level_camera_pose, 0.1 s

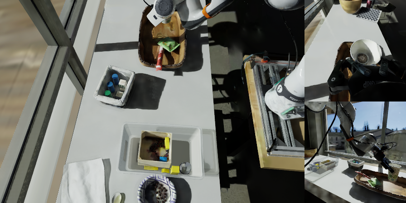R 72 739 933, 8 64 77, 100 -1 -9, 80. Camera 904, 0 89 46, 100 0 0
R518685483508564577600499491080

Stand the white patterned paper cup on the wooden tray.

R516693491506564577600499493081
